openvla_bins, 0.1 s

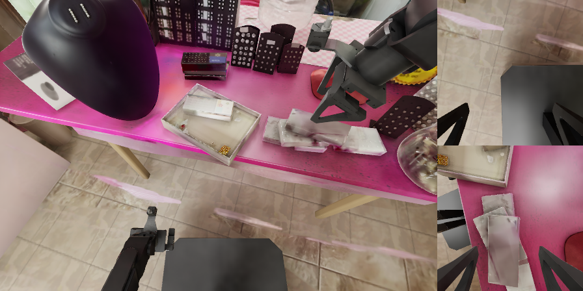R 191 -79 362, -31 35 88, 39 -80 46, 73. L -222 329 711, 0 25 97, 100 1 -1, 99. Base. Camera 381, 0 -50 -87

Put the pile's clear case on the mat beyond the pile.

130 130 127 128 128 129 189 128 128 128 128 128 128 253 128 128 128
